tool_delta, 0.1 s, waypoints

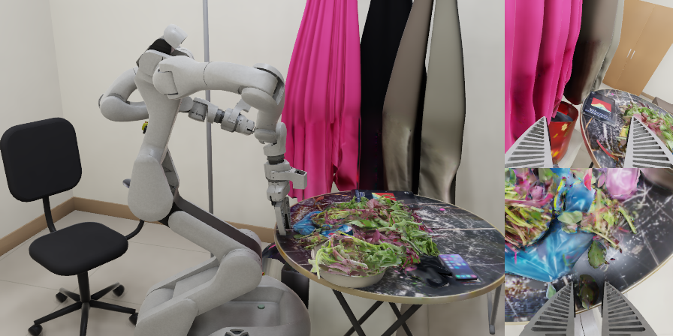R 111 828 1671, 13 99 -5, -36 0 -93, 43. L 109 624 2063, 94 34 -1, 11 -32 -94, 118. Base. Camera 852, 0 34 94, 100 0 0

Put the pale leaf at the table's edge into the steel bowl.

R500501502500500500501 L500500500 B500500499
